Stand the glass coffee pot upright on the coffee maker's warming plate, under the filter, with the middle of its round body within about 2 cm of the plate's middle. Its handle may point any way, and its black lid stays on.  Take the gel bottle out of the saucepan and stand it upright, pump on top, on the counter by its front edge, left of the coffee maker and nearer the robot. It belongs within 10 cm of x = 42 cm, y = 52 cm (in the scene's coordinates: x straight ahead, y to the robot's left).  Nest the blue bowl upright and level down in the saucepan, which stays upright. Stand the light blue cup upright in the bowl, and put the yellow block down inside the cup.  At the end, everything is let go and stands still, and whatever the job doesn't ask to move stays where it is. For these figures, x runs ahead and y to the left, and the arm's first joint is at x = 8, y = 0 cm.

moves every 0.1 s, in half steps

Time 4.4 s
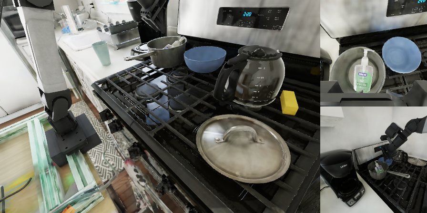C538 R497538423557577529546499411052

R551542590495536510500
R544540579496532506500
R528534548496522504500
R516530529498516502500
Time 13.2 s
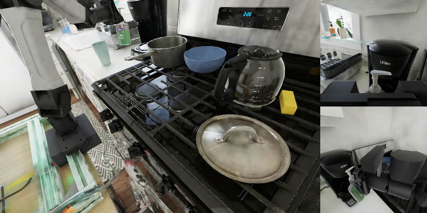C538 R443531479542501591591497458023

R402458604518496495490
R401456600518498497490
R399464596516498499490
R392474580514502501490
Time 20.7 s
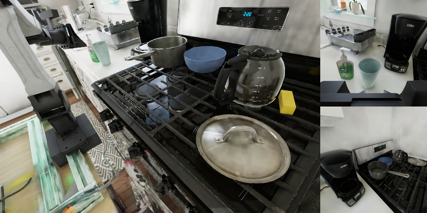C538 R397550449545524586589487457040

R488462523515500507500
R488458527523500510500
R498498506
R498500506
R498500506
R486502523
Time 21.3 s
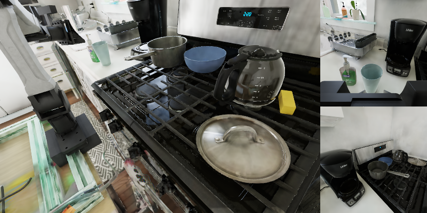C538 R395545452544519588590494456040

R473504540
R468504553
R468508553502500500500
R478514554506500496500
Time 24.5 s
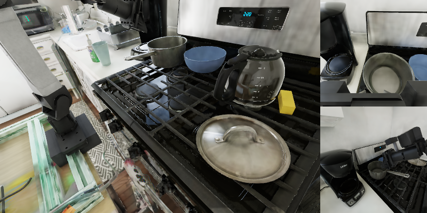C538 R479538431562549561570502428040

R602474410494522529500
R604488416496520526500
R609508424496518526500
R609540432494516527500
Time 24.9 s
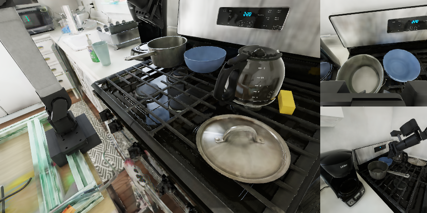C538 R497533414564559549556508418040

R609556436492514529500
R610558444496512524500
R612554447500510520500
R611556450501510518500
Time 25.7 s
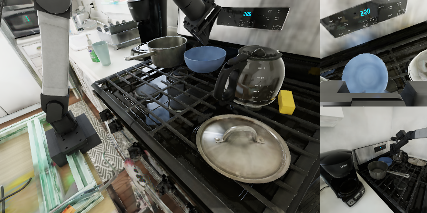C538 R535546394560571536535516408040

R578550466501506514500
R549540480501502510500
R527532492501500508500
R510526497500498506500
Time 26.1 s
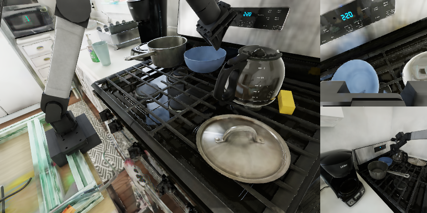C538 R542549390559573535532518407040

R508526499500498506500
R506528498498498506500
R506528498498498506500
R506528498498498506500
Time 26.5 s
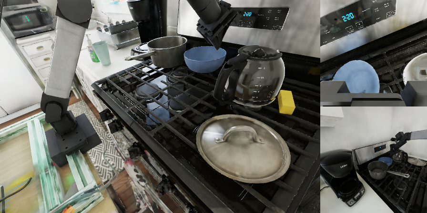C538 R543549391559573535532519407040

R504528496498498506500
R502520496
R502506496
hold
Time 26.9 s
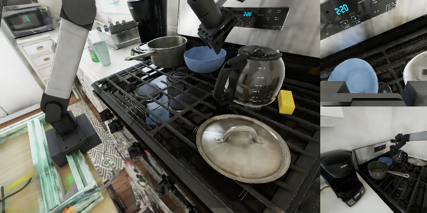C538 R543553390557574535532519407040

hold
hold
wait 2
R514522501
R526546502
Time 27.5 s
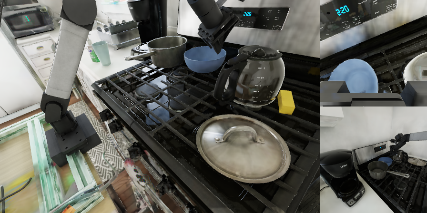C538 R544553391557574535533519407040

R528562504
R520570504
R507560510
R495556510
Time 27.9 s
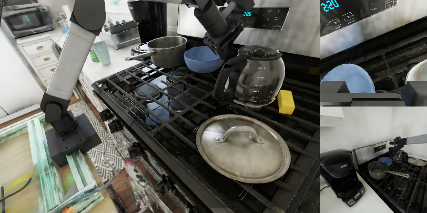C538 R549560392559572536533519408040

R487554509496500506500
R483552507497500508500
R484542505497502508500
R486536503497502508500
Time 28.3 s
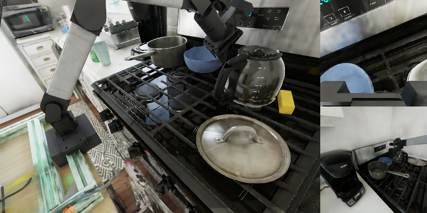C538 R549563392559572536533519407040

R486534503496502506500
R486534503496502506500
R486532503496502506500
R486532503496502506500
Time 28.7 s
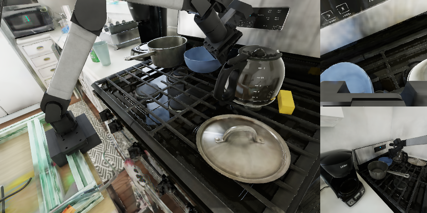C538 R549564391558573535533519407040

R488524503
R492516505
R494508506
R496504506
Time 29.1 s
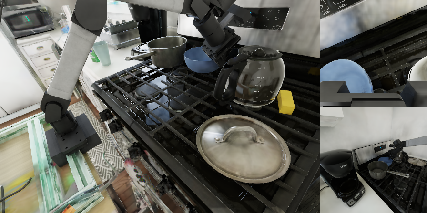C538 R548567391557574534532518407040

R498502504
hold
hold
hold
R500498500502500500460
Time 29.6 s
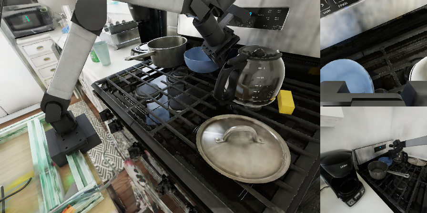C538 R547567392557574534532519407033

R500498500502500500460
R500500500500500500475
hold
hold
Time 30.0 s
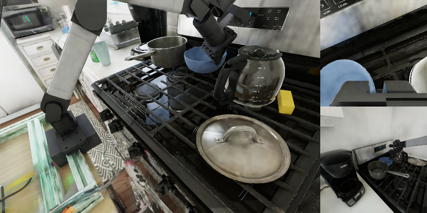C538 R547567392557574534532519407002

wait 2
R498466500
R496432502
R498392506
R511360513503498488498
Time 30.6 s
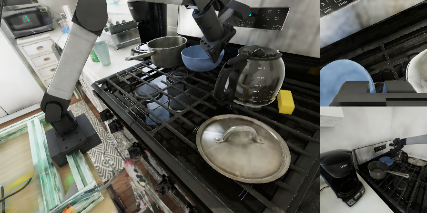C538 R544561390552579532530518406003

R510346523503498484498
R502348528503496484498
R479372544503496486498
R462394555503496486498
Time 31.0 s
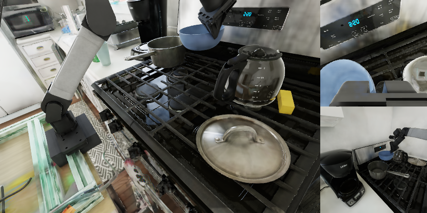C538 R542541394555577532532516407003

R433430569501498490498
R416448579501500490498
R397454576501502490498
R395442570503502488498
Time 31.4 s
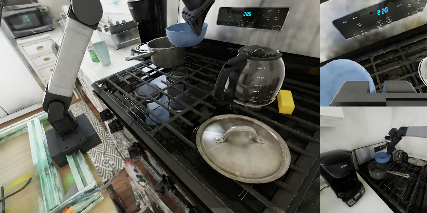C538 R529542409554578532536514408003

R398446562501504488498
R406454559501506490498
R423452548503508488498
R437446539507508487498
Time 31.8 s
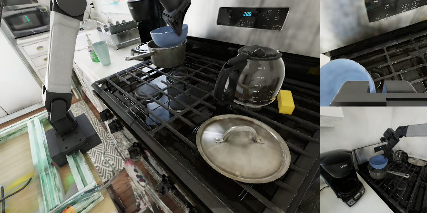C538 R513544420553580530538509408002

R461438519509508487498
R482434503511508487498
R494434494511506487498
R497436492511506487498
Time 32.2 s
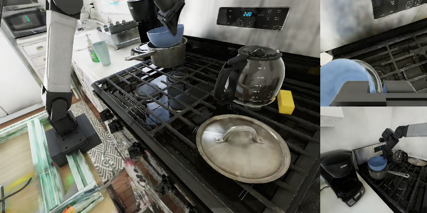C538 R510543423554579528536508407002

R498438494511504489498
R496438496511502489498
R496438496511502489498
R496444496509502489498
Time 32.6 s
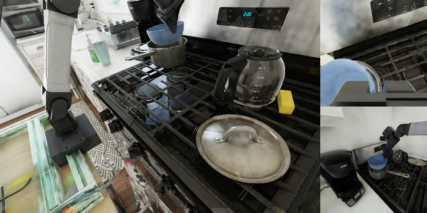C538 R510539422557577529535510407002

R498460498508500493498
R498484500
R500502504
R500506504
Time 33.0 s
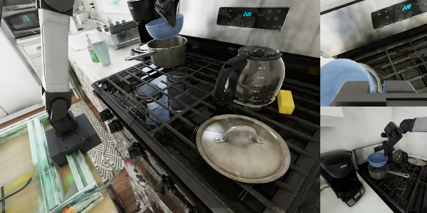C538 R509535422559575531535511407002

R500506504
R500506504
R500506504
R500506504
R502506502
R502506502
R502506502
R502506502
R502504502
R502506502
R502504502
R502504502
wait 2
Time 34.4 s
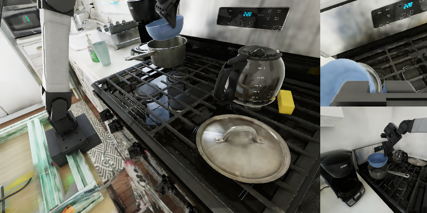C538 R509536422558575531535511407002

R500496500
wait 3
R500528498490500501498
R502558498482500501498
R500580498476500502498
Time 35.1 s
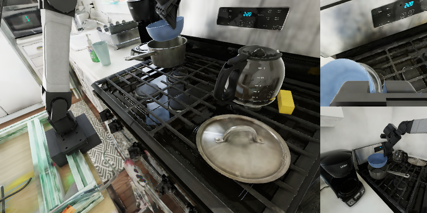C538 R510538423558576530535510407002

R500594494474500502498
R495592488476500502498
R497582484480500502498
R495568482486500501498
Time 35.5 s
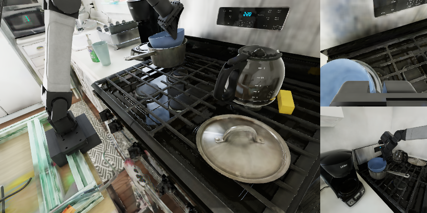C538 R510548423558577525535504407002

R495558484488500501498
R491548485488500501498
R493538486490500499498
R493530488490500501498
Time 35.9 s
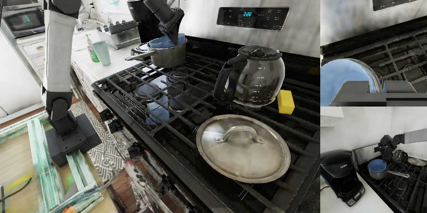C538 R511553423559578523535502406002

R489526489492500501498
R491520489492500501498
R489522489492500501498
R489520491492500501498
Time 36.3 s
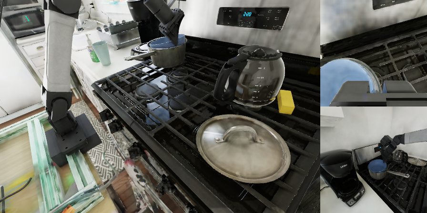C538 R511554423559578523535501406002

R489520491492500501498
R491512493
R497504492
R500498496
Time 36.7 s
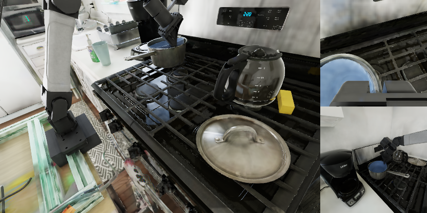C538 R509557422558579520535498406002

R502496498
R502494498
R500494500
R500494498
R500494500
R500494500
R500494500
R500494500
R500494500
R500494500
R500494500
R500494500
R500496500
R500496500
R500496500
R500496500
R498496502502500500514
R496496506502500500513
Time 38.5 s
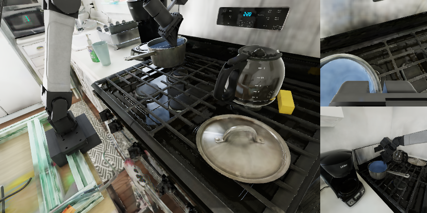C538 R509556422558579521535498406011

R497496508500500500512
hold
hold
hold
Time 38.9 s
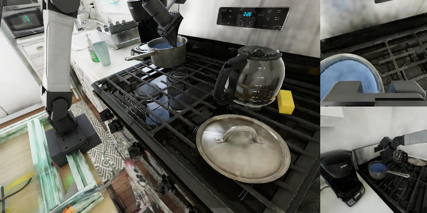C538 R509556422558579521536499407015

R500472504
R500438506
R499420518504496498500
R496426526506494498500
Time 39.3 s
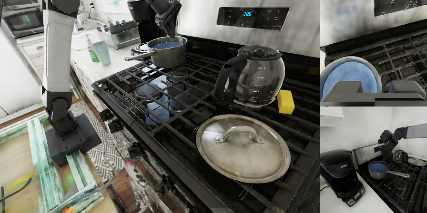C538 R508543422559578521536499407015

R455464544504476502526
R421490566504460504526
R378512585505440508513
R352518591507428508500
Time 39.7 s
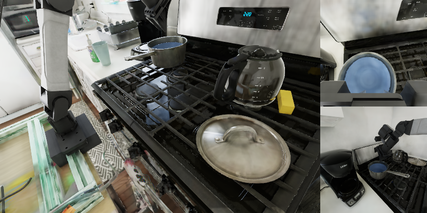C538 R495539433554577535553501415039

R346516588509424507500
R348518582507424508500
R354520579507426508500
R356522579505426508500
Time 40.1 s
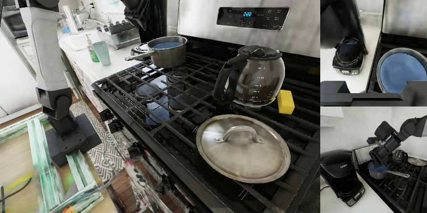C538 R471539447535574557581507442040

R357522575505428508500
R359522575504430506500
R371528568504436506500
R381536565502440506500
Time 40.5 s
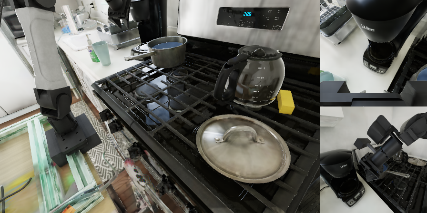C538 R449537459512571570596510473040

R398542562500448506500
R408550563498452506500
R420550560500458504500
R428546558500462504500
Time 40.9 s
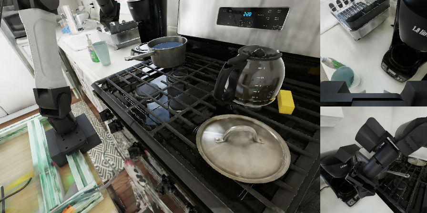C538 R434540467495569572599512496040

R432542553500466504500
R436542553500468502500
R438544549500470502500
R439546547500470502500
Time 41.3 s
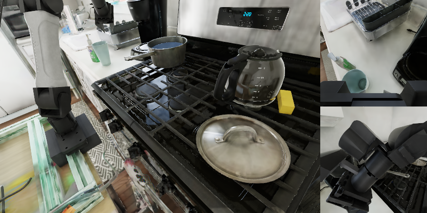C538 R424542473484568572599512511040

R457542537498478502500
R472540528498484502500
R486536521496490502500
R493534517496492502500
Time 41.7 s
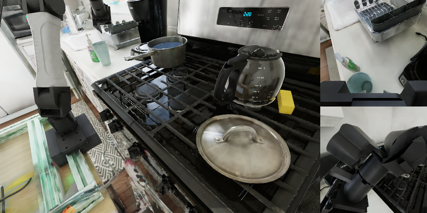C538 R420543476479567572598512517040

R495534514496494502500
R495538512494494502500
R495538512494494502500
R495538512494494502500
